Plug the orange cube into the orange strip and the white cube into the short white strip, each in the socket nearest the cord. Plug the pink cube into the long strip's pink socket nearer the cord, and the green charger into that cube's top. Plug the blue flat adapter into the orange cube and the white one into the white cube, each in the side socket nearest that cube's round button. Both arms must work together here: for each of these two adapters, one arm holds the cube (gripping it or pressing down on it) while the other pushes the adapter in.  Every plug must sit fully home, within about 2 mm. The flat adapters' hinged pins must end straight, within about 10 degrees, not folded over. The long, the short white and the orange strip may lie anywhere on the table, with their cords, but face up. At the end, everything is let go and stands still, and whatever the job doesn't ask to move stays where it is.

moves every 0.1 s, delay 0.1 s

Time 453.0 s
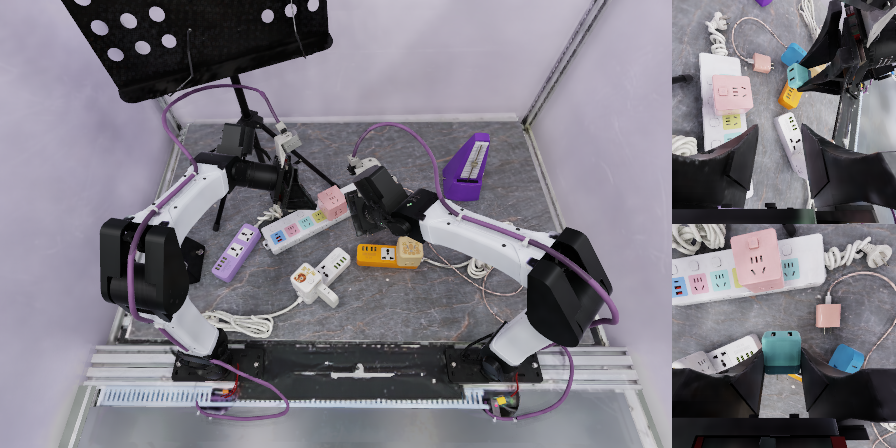C560 R510682357468574559590504543041 L484667365590543509533447422050

R503465490525475509490 L557489471448503504500
R499472494521480508490 L554495469457502504500
R494480499514486506490 L540499471471501502500
R492489501509490504490 L530497479483500500500
R493494501505493503490 L517494489492499498500
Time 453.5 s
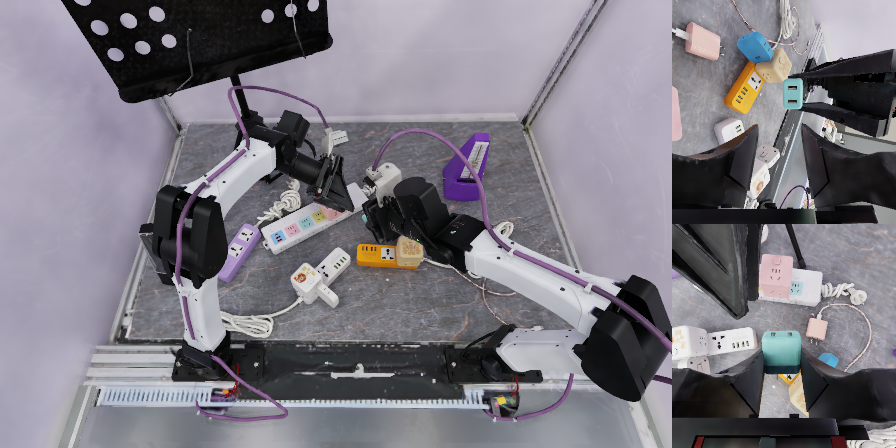C560 R514672353450557565578498562041 L503668358586548482536418455050

R494495500504495503490 L510493496496499497500
R495497499503496503490 L506494496498500497500
R495497499503496503490 L505493496499501497500
R496497499502497503490 L504493495500502497500
R497495500502498503490 L504493495500502497500
